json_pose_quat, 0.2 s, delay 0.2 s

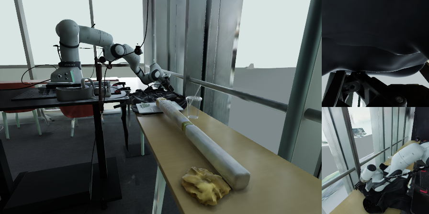R 813 278 21, 58 6 -81, -10 99 -1, 88. Camera 258 -1316 372, 25 93 -28, 96 -26 0
{"arm": {"position": [0.813, 0.278, 0.021], "rotation": [0.307, -0.050, 0.950, 0.013], "gripper": 0.088}}

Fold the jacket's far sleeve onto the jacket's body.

{"arm": {"position": [0.816, 0.272, 0.020], "rotation": [0.303, -0.045, 0.952, 0.012]}}
